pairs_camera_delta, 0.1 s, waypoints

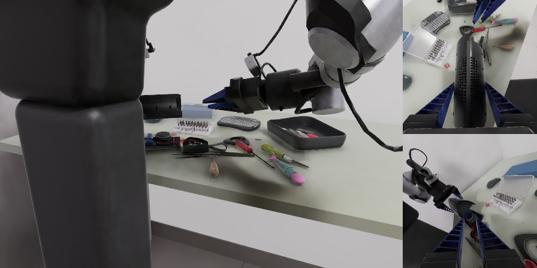R 19 -80 790, -88 3 47, 46 34 82, 29. L -150 -58 805, 63 72 28, 11 28 -95, 73. Camera 300, 0 -95 -32

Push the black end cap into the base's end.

R: position x=+13 y=+15 z=-1 rotation rx=+5.7 ry=-2.7 rz=-6.1 grip=-1 | L: position x=-6 y=+22 z=+0 rotation rx=+2.4 ry=+2.0 rz=-1.3 grip=-40
